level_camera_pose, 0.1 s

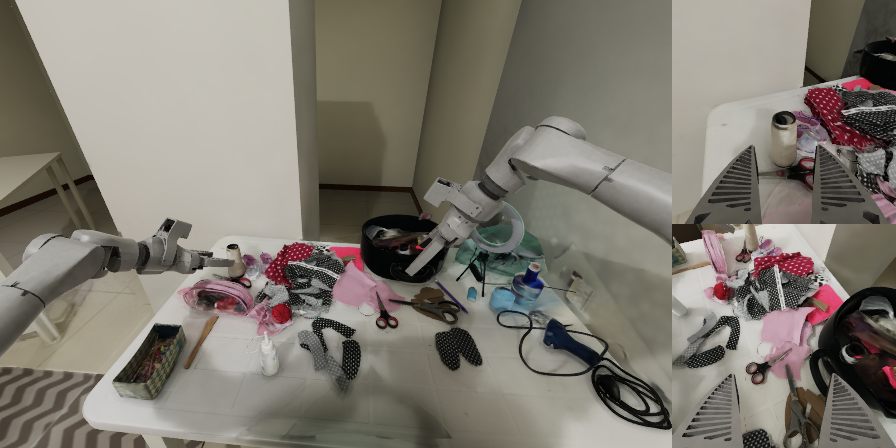R 218 424 573, -41 88 23, 48 0 88, 119. L -352 510 670, 35 59 73, 90 0 -44, 79. Base. Camera 616, 1 50 87, 100 -1 0
R554606393459588523548500588119 L412628418535559573590500456079 B500500500

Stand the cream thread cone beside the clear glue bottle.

L413629421535559573590500457081
